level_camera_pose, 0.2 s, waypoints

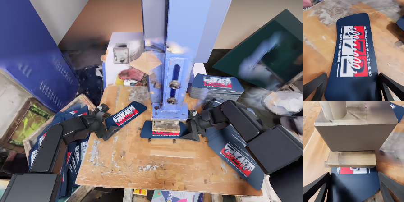R 121 576 258, -79 61 -1, -2 0 100, 80. L -188 581 298, 57 66 48, 64 0 -77, 88. Camera 595, -1 81 58, 100 2 0
R530644314421561499498500600080 L453645324557566548564500423088

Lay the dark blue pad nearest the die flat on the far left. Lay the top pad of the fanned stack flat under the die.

R530645315422563499498500600076 L454645325557566548564500423085
